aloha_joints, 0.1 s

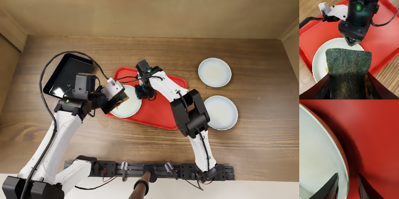R joints 33 133 100 -51 -19 17, 359 51 23, -9 33 -94, 26 -90 -34, 25. L joints -8 73 54 -42 25 36, 295 139 182, 40 -48 -78, -76 -65 1, 40. Camera 50 -14 874, 33 2 -94, 3 -100 -1
[-0.136, 1.268, 0.951, -0.728, 0.435, 0.624, 0.43, 0.577, 2.320, 1.746, -0.892, -0.324, 0.304, 0.27]

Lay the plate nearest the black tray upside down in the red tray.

[-0.136, 1.268, 0.951, -0.728, 0.435, 0.624, 0.00, 0.577, 2.320, 1.746, -0.891, -0.324, 0.304, 0.24]
